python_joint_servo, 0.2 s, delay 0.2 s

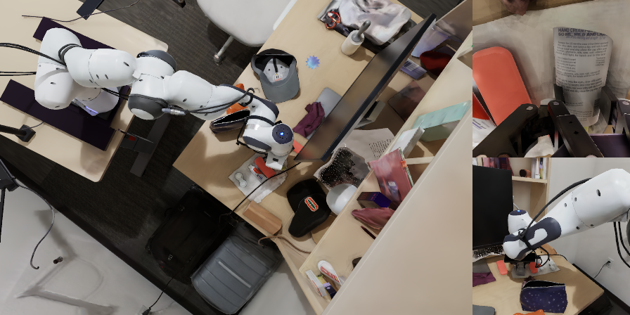R joints 18 67 -15 -62 7 136 46, 791 89 22, 16 -14 -98, 61 79 -1, 37. Camera 660 -52 1360, -3 5 -100, 90 44 0
arm.servo_j([0.319, 1.173, -0.270, -1.086, 0.130, 2.381, 0.811])
arm.gripper.move(0.037)

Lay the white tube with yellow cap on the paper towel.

arm.servo_j([0.303, 1.183, -0.257, -1.057, 0.152, 2.346, 0.805])
arm.gripper.move(0.000)
